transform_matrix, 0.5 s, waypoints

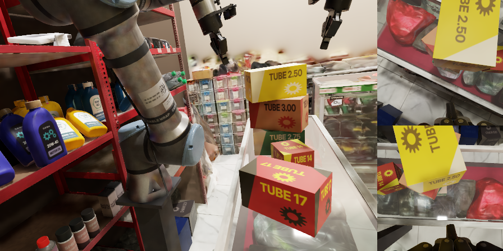R 398 -184 378, -1 28 -96, 100 5 0, 0. L 311 155 377, 13 -25 -96, -89 -46 0, 0. Camera -561 1 405, 89 35 -28, 32 -94 -15
right matrix: -0.047 0.999 -0.011 0.398 0.959 0.049 0.280 -0.184 0.280 0.002 -0.960 0.378; gripper: 0.000
left matrix: 0.440 -0.889 0.127 0.311 -0.853 -0.458 -0.251 0.155 0.281 0.003 -0.960 0.377; gripper: 0.000

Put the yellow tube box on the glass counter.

right matrix: -0.292 0.953 -0.080 0.388 0.916 0.303 0.265 -0.140 0.276 0.004 -0.961 0.370
left matrix: 0.291 -0.953 0.080 0.312 -0.916 -0.302 -0.264 0.108 0.276 0.003 -0.961 0.369
